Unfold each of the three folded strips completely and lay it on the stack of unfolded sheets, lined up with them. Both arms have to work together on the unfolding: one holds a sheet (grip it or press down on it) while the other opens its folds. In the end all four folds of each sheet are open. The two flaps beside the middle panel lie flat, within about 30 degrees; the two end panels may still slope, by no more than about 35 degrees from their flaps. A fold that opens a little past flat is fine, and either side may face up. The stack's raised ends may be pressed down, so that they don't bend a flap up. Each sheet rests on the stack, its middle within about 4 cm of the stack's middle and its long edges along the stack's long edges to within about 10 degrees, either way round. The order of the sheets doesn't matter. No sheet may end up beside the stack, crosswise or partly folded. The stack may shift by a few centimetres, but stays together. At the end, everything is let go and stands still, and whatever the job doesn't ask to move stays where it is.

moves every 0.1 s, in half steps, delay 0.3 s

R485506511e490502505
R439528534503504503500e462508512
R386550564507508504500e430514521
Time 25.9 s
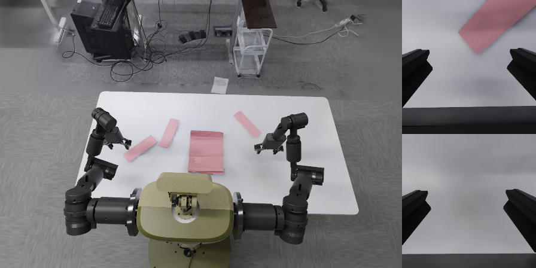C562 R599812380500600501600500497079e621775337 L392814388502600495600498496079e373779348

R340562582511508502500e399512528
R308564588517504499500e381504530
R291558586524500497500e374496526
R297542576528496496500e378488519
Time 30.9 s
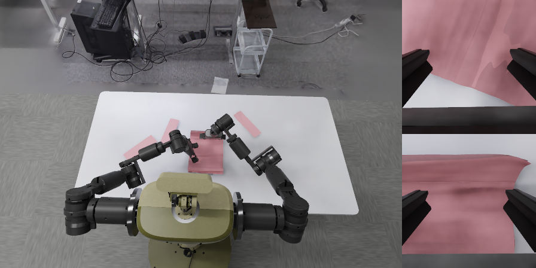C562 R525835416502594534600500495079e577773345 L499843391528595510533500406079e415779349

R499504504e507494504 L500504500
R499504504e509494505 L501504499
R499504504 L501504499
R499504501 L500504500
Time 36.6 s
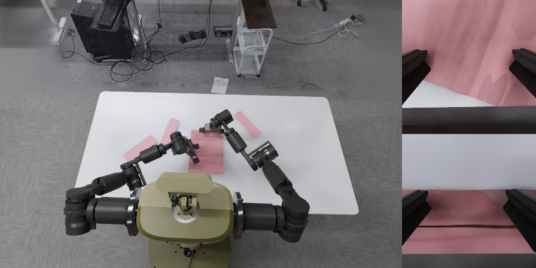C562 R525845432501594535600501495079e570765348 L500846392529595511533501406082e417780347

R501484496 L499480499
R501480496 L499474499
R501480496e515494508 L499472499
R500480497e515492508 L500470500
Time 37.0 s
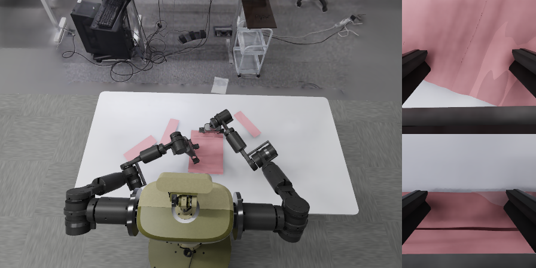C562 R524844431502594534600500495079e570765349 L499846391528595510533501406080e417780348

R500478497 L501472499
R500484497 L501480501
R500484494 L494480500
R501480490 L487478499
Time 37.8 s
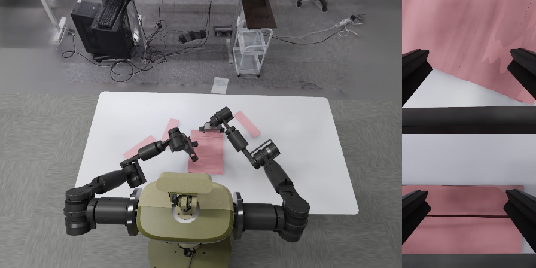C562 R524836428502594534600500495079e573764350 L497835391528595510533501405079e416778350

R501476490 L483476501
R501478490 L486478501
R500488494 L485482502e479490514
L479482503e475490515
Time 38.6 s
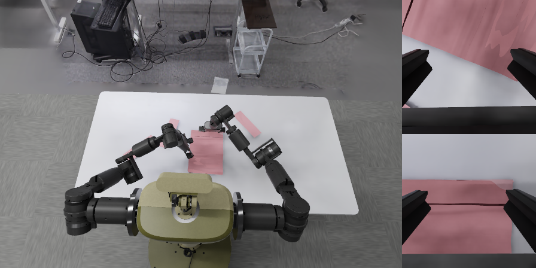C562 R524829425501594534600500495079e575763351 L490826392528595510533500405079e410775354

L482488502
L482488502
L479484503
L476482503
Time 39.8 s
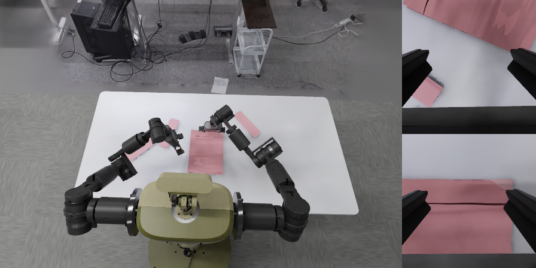C562 R524829425502594534600500495079e575762351 L477816393528595510533500406079e402773357

L479484503
Re510494504 L479486503
Re510494504 L482486502
L489492501
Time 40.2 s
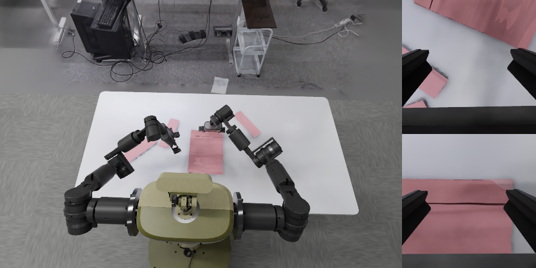C562 R524829425502594534600500495079e575762351 L472813394528595510533500406079e398771358

L492492500
L489492501
L487492502
L487492502
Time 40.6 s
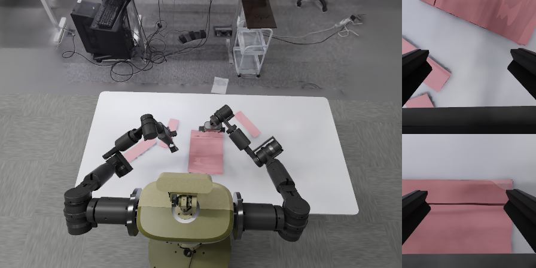C562 R524829425502594534600500495079e576761352 L469811394528595510533500406079e396771359

L489492501
L492492500
L492494500
L492494500
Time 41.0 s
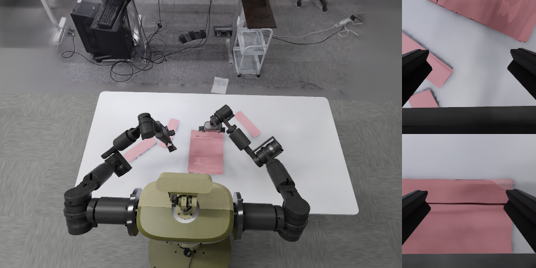C562 R524829425502594534600500495079e576761352 L467809395528595510533500406079e395770359

L493494502
L494496500
L494496500
L494496500
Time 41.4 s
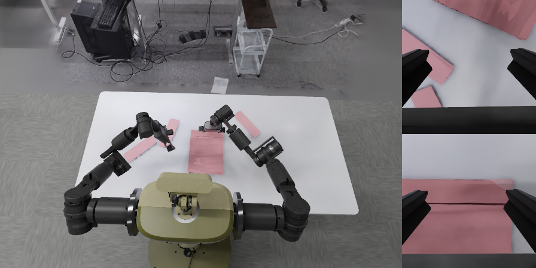C562 R524829425502594534600500496079e576761352 L465808395528595510533500406079e394770359

L496496502
L497498500
L497498500
L496498499
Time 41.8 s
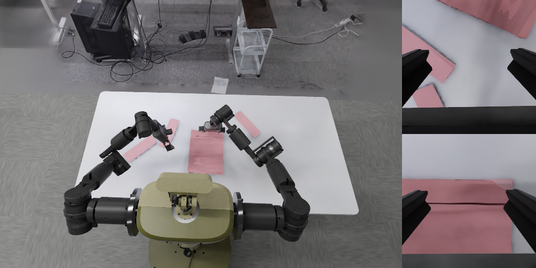C562 R524829425502594534600500495079e576761352 L464807395528595510533500406079e393769360

L494498500e489494503
L496496502e489494503
Re507494504 L497496500
Re510494504 L497498500
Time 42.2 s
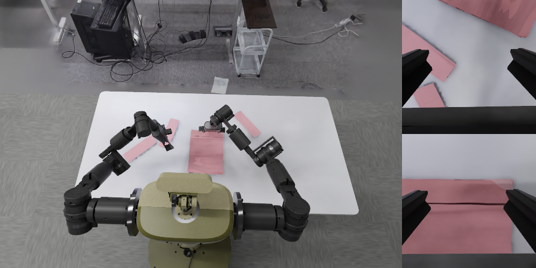C562 R524829425502594534600500495079e576761352 L463807395528595510533500406079e393769360

L496498502
L497498500
L497498500
hold
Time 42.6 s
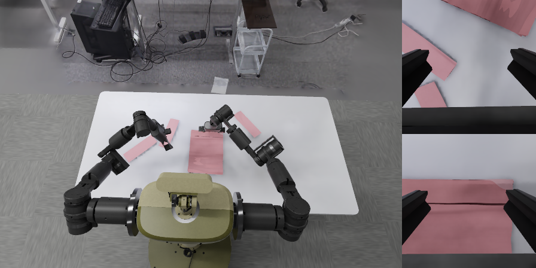C562 R524829425502594534600500495079e577760352 L462806395528595510533500406079e391768360

hold
hold
hold
R504502501e504502498
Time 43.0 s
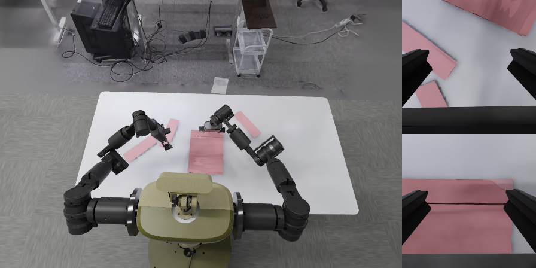C562 R524829425502594534600500496079e577760352 L462806395528595510533500406079e391768360

R513504504499496499500e508502500
R527508508497492497500e514500502
R542512513496490496500e521498503
R555514517493488496500e524496506
R563516517491486495500e527496506
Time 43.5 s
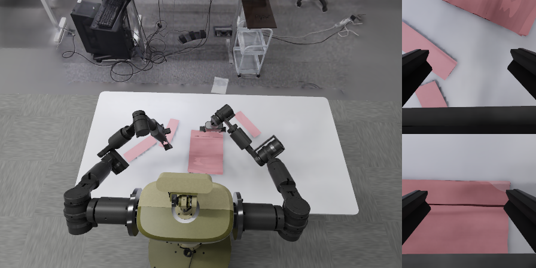C562 R527830426502594533600499499079e579760353 L462806395528595510533500406079e391768360

R573516517490484496500e533494505
R579516520490480496500e536494505
R586516521491480498500e539492505
R587514520490480499500e543492503
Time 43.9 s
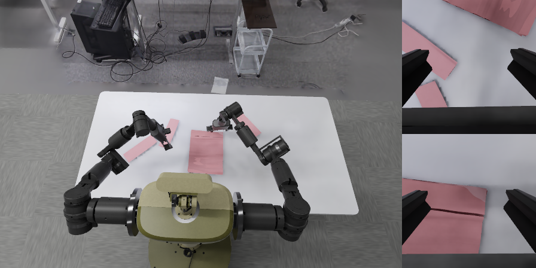C562 R540833429502596527599495511079e585760353 L462806395528595510533500406079e391768360

R589510518492478500500e543490503
R589506518494478503500e545492500
R590506517494478503500e545490500
R587504514496480504500e543488501
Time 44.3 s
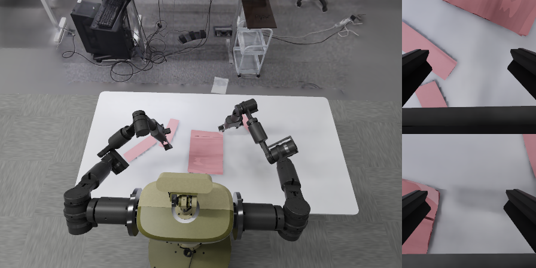C562 R558836433499598521596495528079e593758354 L462806395528595510533500406079e391768360

R580500513497480506500e542490498
R577500510500482506500e540490498
R570498509502484504500e538492497
R564496509502484504500e532490497
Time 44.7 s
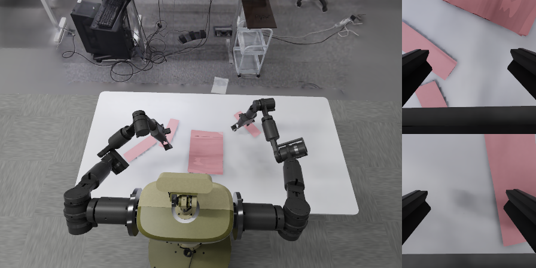C562 R576837436493598517589499545079e602756354 L462806395528595510533500406079e391768360

R553496507502488504500e527490497
R543494506503492503500e525494496
R531496504503492503500e517496496
R519498503e510498498
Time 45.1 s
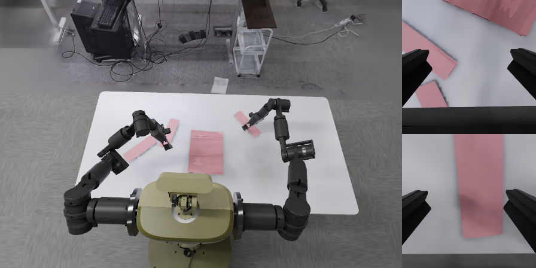C562 R589837438488598517583501555079e608754354 L462806395528595510533500406079e391768360

R507500501e503498500
hold
hold
hold
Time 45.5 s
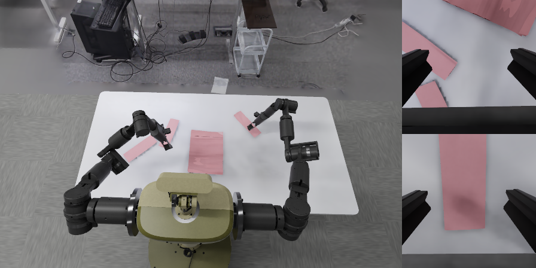C562 R593836438486597518581501558079e611754353 L462806395528595510533500406079e391768360

hold
R496510499
R493522499
R493528499499498499500
R491528498
R493518499
R499514499e490496505
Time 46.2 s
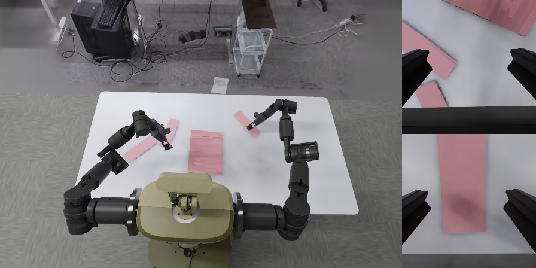C562 R593840438486597517581501558079e611754353 L462806395528595510533500406079e391768360

R500514500e489494506
R500516500e486494506
R500516500e486496506
R503514500e485494508
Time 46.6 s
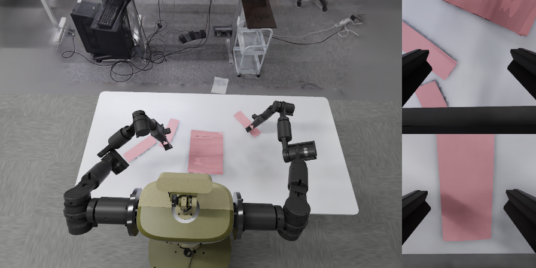C562 R592843438486598517581501558079e609754354 L462806395528595510533500406079e391768360

R503510503e483490509
R503506503499500499495e485490508
R499500501499500499495e489494506
R499498501500500500495
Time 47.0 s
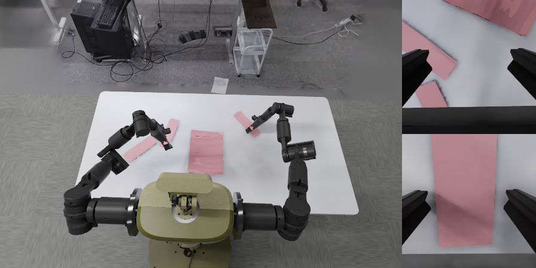C562 R593847438486598517581501559079e608754354 L462806395528595510533500406079e391768360

R500500500500500500495
R500500500500500500495
R500500500500500500495
R500500500500500500495
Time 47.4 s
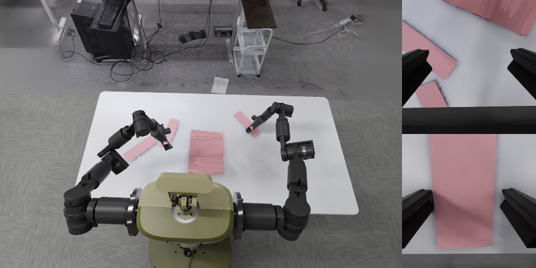C562 R593846439487598516581501559073e607753355 L462806395528595510533500406079e391768360

R500500500500500500495
R500500500500500500495
R500500500500500500495
R500502500500500500495
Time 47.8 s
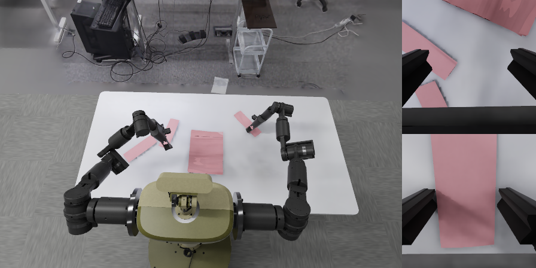C562 R593846439487598517581500559066e607753355 L462806395528595510533500406079e391768360

R501502499500500500495
R499500486500500500508
R499500475
R501504469
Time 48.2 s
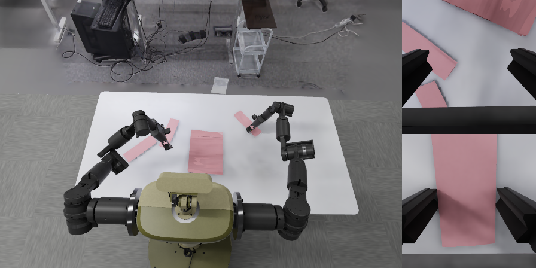C562 R593846439487598517581500558065e608754354 L462806395528595510533500406079e391768360

R504504474
R503504476
R502502477
R502502480
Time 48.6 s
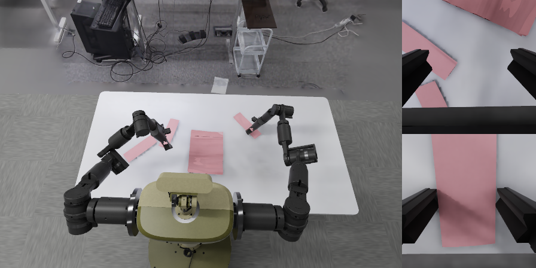C562 R592846434487598517581501559065e612760350 L462806395528595510533500406079e391768360

R502502483
R502502483
R501502484
R502502489
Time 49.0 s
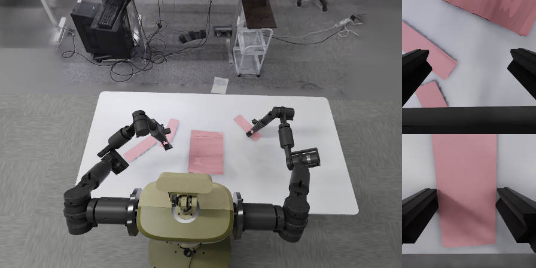C562 R592846431487598517581501559065e616763347 L462806395528595510533500406079e391768360

R501500490
R499502489
R501502490
R501502490
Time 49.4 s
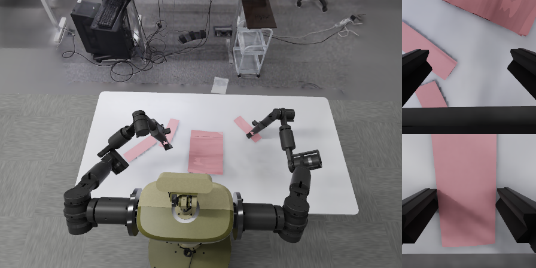C562 R592846428487598517581501559065e618765345 L462806395528595510533500406079e391768360

R501500490
R502500491
R501502493
R501502493
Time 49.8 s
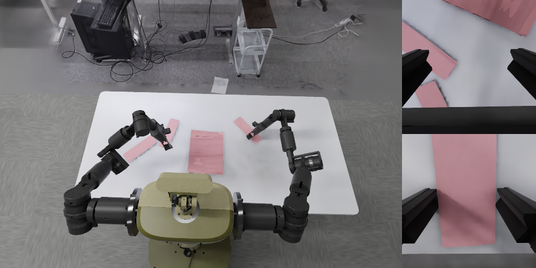C562 R592846426487598517581500559065e620766343 L462806395528595510533500406079e391768360

R500500494
R500500494
R500500494
R500502494
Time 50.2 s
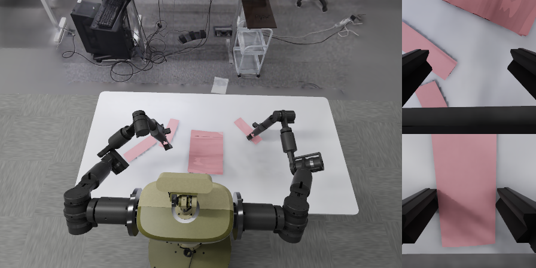C562 R592846425487598517581500559065e621767342 L462806395528595510533500406079e391768360

R500502494
R501500493
R501500493
R500502494
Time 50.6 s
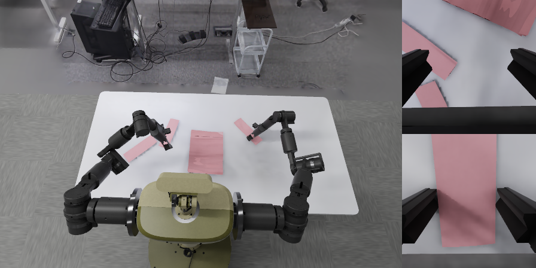C562 R592846424487598518581500559065e621767342 L462806395528595510533500406079e391768360

R501502496
hold
hold
hold
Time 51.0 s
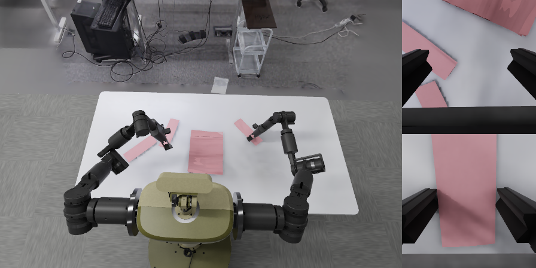C562 R592846423487598518581500559065e622768341 L462806395528595510533500406079e391768360

hold
R500500500499500501514
R500500500500500500513
R500500500500500500510
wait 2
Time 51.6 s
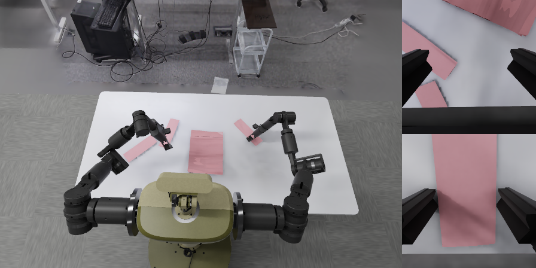C562 R592846423486598517581501559074e622768341 L462806395528595510533500406079e391768360

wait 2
R501500499490500493500
R501500499481500485500
R496494502478500483500
R496494502478498483500
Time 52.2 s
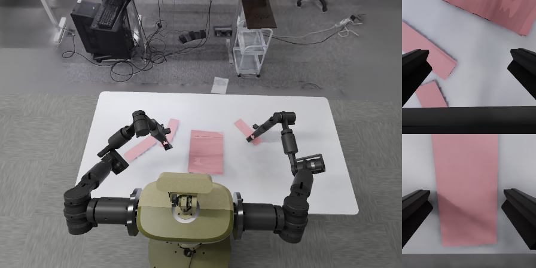C562 R593847422488598513581502559076e619765344 L462806395528595510533500406079e391768360

R494494503488498492500
R494494503
hold
hold
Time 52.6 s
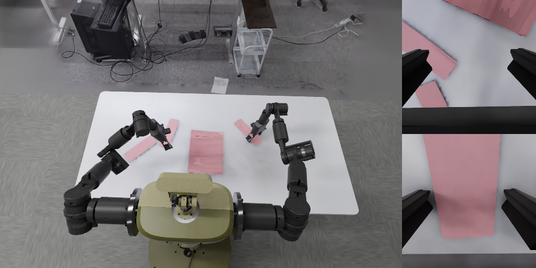C562 R592846423498600500581501559076e608757353 L462806395528595510533500406079e391768360

hold
R500502500
R500504500500498500500
R501506501
R501504501500496500500
R501504501
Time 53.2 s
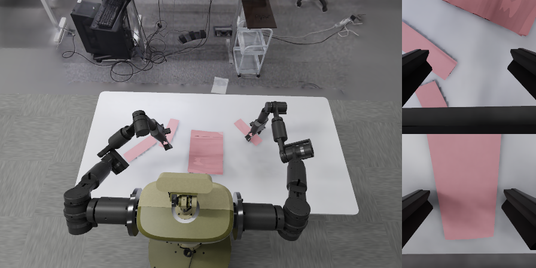C562 R593846422498600500580502560076e606755354 L462806395528595510533500406079e391768360

R501504501500496500500
R500504500500498500495
R499502501500500500495
R500500500500500500495
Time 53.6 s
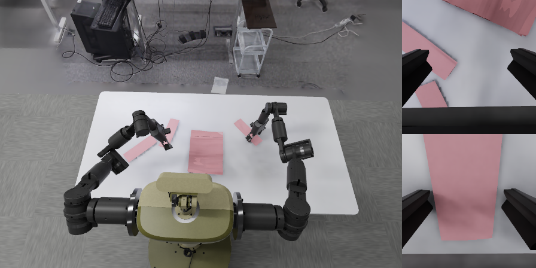C562 R593847422498600499579502562076e606755354 L462806395528595510533500406079e391768360

R500500500500500500495
R500502500500500500495
R500500500500500500495
R499500499500498500495
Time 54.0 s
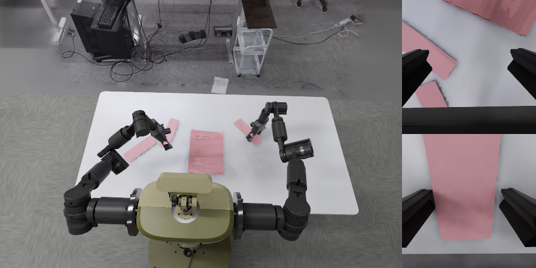C562 R594847423499600500579501561072e606755354 L462806395528595510533500406079e391768360

R499502499500498500495
R499502499500500500495
R499502499500500500495
R499502499500500500495
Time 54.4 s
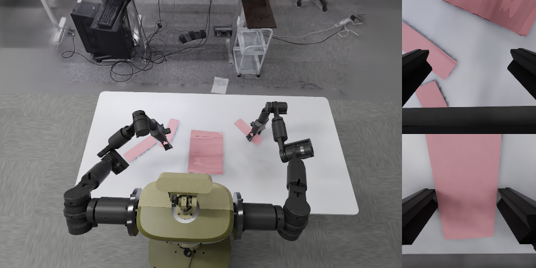C562 R594846423499600500579501561067e606755354 L462806395528595510533500406079e391768360

R499502499500500500508
hold
hold
hold
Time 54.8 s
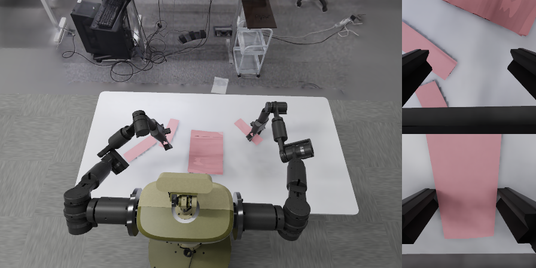C562 R594846423499600501579500561066e606755354 L462806395528595510533500406079e391768360

hold
R499490499
R499478499
R501474499
R501482499
R500480500
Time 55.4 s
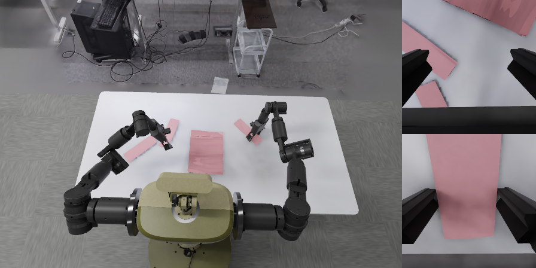C562 R593845422499600500579501562066e607755354 L462806395528595510533500406079e391768360

R500474500
R501470501
R501478501
R500492500
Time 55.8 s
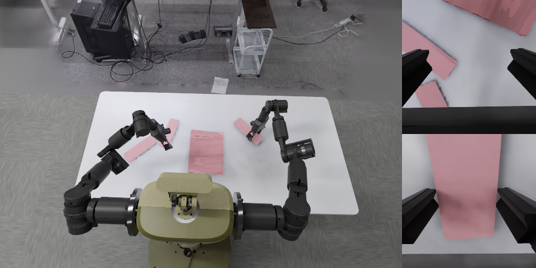C562 R593841422499600500579501562066e608754354 L462806395528595510533500406079e391768360

hold
hold
hold
hold
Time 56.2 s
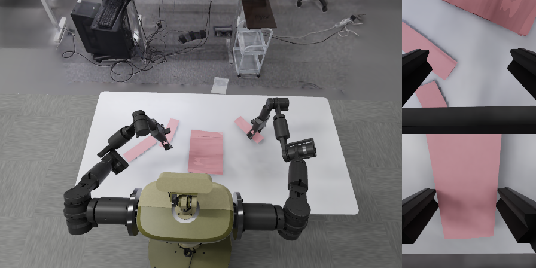C562 R593838422499600500579501562066e608753354 L462806395528595510533500406079e391768360

R499500501e496496502
R494498503500504500500e494496503
R487496502501508501500e493500502
R480494504501510501500e494504500
R476494505501512501500e490504502
R469490507503516503500e492506500
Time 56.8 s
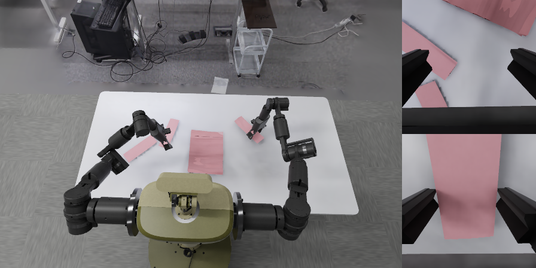C562 R592837423499600500581501559066e608753354 L462806395528595510533500406079e391768360

R465488506504520504500e491508498
R461488505504522504500e490510499
R456486507504524504500e487510499
R451484507504526504500e484510499
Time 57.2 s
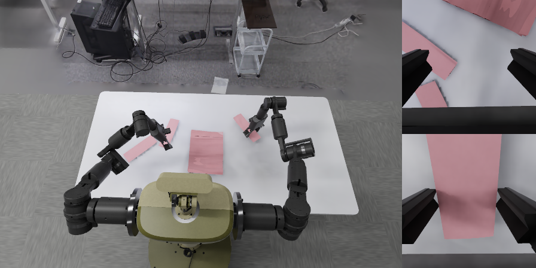C562 R586835424497600503588501548066e606754354 L462806395528595510533500406079e391768360

R448482504504528504500e483510498
R446480506505530507500e483512498
R445478504506532508500e484514497
R444476503506534508500e484514497
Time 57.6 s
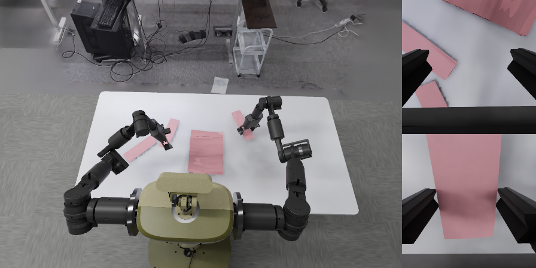C562 R576832425495600507596503529066e604757354 L462806395528595510533500406079e391768360

R442474502505536510500e481514497
R441472500503538511500e481514497
R440470497505538512500e481514497
R442470496504536514500e483516495
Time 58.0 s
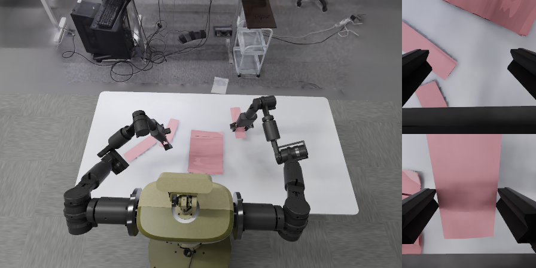C562 R564826426491599513600509503066e600760353 L462806395528595510533500406079e391768360

R445470496502538515500e480514495
R445466496502540515500e480514495
R447466493502538515500e481514494
R449466491504538517500e483514492
